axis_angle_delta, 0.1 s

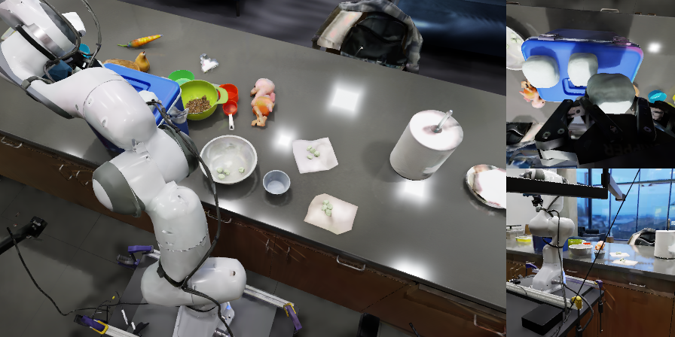R 448 521 399, 30 1 -95, 0 100 1, 65. Camera -138 -203 1141, 49 16 -86, 32 -95 0

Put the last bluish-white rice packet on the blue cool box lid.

position: 1.9 4.4 -1.5; rotation: -0.25 0.54 -0.81 3.1; gripper: 2.6
